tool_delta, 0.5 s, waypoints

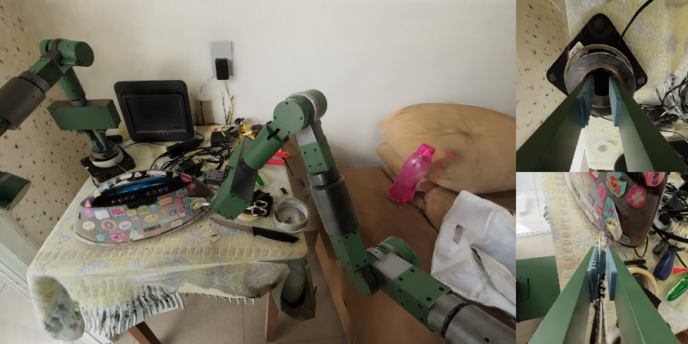R -94 409 386, -50 84 18, 14 -12 98, 9. L -485 432 644, -1 100 5, 100 0 8, 18. Base. Head 0 40. Camera 509, 0 64 77, 100 0 0

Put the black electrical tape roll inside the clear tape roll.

R516442562505501488491 L502495497500501500505
